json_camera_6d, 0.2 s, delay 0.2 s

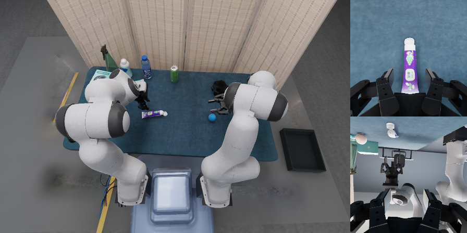R 220 -63 1134, -99 15 3, 12 90 -41, 52. L -178 -80 1217, 39 41 82, 4 89 -46, 53. Camera 1189, 1 -46 -89
{"right": {"position": [0.220, -0.063, 1.134], "rotation": [0.093, 0.405, 0.909, 0.122, 0.902, -0.414], "gripper": 0.052}, "left": {"position": [-0.178, -0.080, 1.217], "rotation": [0.920, -0.211, -0.331, 0.037, 0.886, -0.462], "gripper": 0.053}}

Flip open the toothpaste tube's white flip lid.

{"right": {"position": [0.221, -0.063, 1.134], "rotation": [0.094, 0.405, 0.909, 0.122, 0.902, -0.415], "gripper": 0.052}, "left": {"position": [-0.183, -0.085, 1.206], "rotation": [0.920, -0.213, -0.329, 0.038, 0.884, -0.467], "gripper": 0.053}}
